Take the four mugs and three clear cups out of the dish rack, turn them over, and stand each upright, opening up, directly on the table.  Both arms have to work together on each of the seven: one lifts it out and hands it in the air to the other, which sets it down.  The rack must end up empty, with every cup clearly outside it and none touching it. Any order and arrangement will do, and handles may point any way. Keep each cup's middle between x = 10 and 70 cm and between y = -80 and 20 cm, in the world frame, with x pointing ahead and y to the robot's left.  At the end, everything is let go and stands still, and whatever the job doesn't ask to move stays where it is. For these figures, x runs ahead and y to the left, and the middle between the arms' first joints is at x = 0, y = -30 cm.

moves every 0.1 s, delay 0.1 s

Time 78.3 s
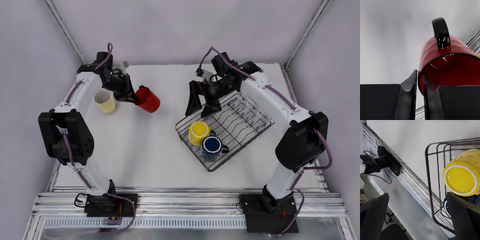C559 R505661353430571498567567533086 L445676382541584535590457498006

R510521497506488480500 L466513512496498517495
R510518498505489482500 L470511510497498515495
R510520499505488481500 L468513513497497516495
R511521498505487479500 L465515512497497517495
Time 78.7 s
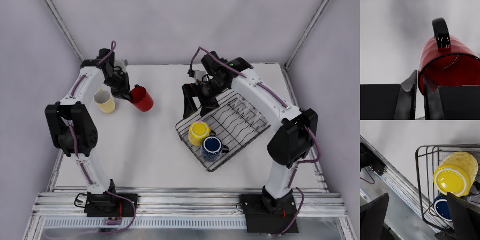C559 R504664354441581499573553543086 L437681388525591534597474498006

R511518498504488481500 L469510512498497515495
R511520498505486479500 L469516513498497516495
R513521498505485477500 L469520511498497516495
R514517498503488481500 L476514508499497512495
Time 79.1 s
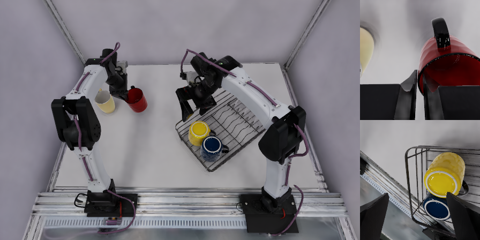C559 R503667355455589501576538553086 L430687393510594532600491498006

R513519498503486479500 L482517507500497510495
R515519497503486479500 L487516505502497507495
R514516498503487481500 L491513504502497505495
R514520497503486480500 L493517499500497503495
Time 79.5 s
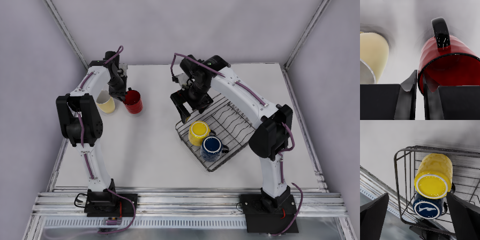C559 R503671356469595503575523562086 L425693396499594533600502498006

R515521498502486480500 L496517496
R515518499501488483500 L498514495
R514518499500490485500 L499510494
R515517497500492488500 L499506495
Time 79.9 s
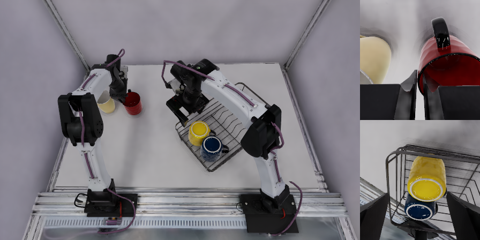C559 R503675356480598505571510570086 L424697396496594533600505499006

R514515498500493489500 L499505494
R513516497499493490500 L499505493
R512515497498493491500 L500506492
R511518496498494492500 L500506492
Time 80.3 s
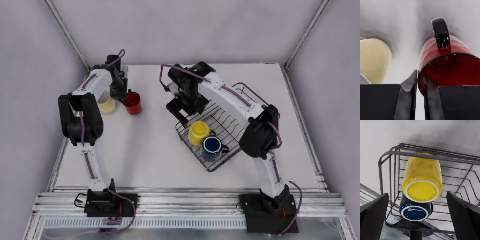C559 R504677356486599508569504572086 L424697397496594534600505499006

R511520496498494492500 L500505492
R511519496497495492500 L500505492
R510512497498495494500 L499505492
R509508498498495495500 L499505492
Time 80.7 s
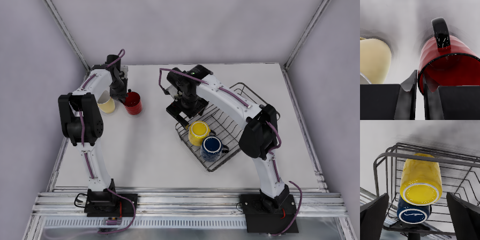C559 R505680356489599508568502573086 L424697397496594534600505499006

R509508497497495495500 L500505492
R510508496497495495500 L500505491498499499495
R510508496497495495500 L500504491497499499495
R510508496497496495500 L500504491497499499495
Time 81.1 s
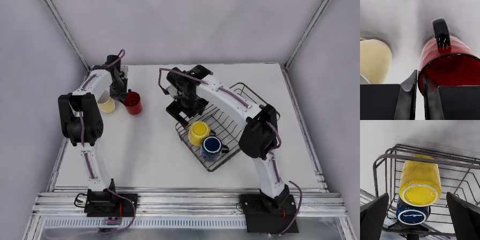C559 R505680356489599508567501574086 L423697397496594535600505499006

R508507496497498496500 L500504492497499499495
R506505497497499497500 L500504492497499499495
R505504497498500498500 L500504492497499499495
R503502498 L501504492496499499495
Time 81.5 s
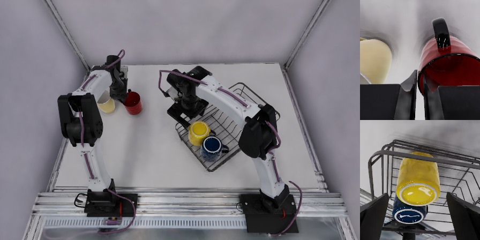C559 R506682356492599506565501576086 L423697397496593536600505499006

L501505492496499499495
R499498500 L501504492496499499495
R499497501 L501504492496499499495
R499497501 L501504492497499499495
R499497501 L501504493497499499495
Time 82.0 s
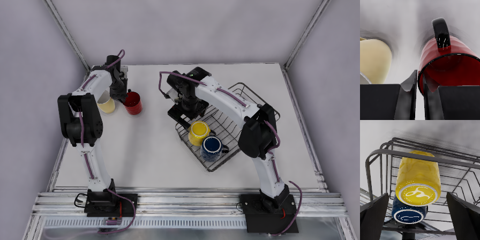C559 R507683355493600505565501576086 L423697397496593536600505500006

R499498500 L501504492497499499495
R498498500 L501504493497500499495
R499498500 L501504493497500499495
R500498500 L501504493497500499495
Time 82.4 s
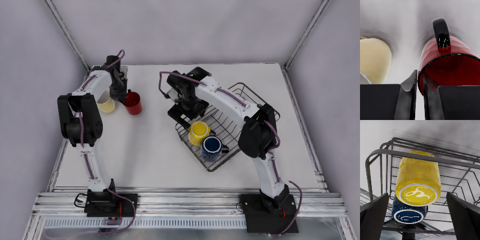C559 R507683355493600505565501576086 L423697397496593536600505501006

R500498500 L501504494497500499495
R500498500 L502504494497501499495
R500498500 L502504494497501499495
R500498500 L502503494497501499495
R500498500 L501504494497501499495
R500498500 L501504494497501499495
R500500500 L501503495497501500531
R500503500 L501502496498501500531
R499510501 L501500498499500500527
R499515502 L499494508503500500500
R499517503 L499488513505500501500
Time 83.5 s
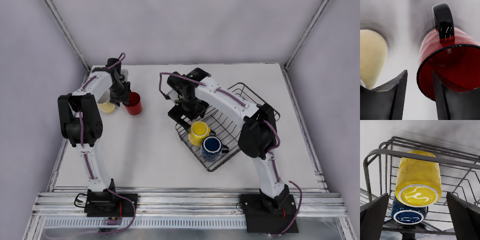C559 R507684354494600504565501576086 L424699393496595530600504500036

R499517503 L498484514505500501500
R502512500502500502500 L499474514506500501500
R504505499503500503500 L498466516506500501500
R504499499504500504500 L498463517507500501500
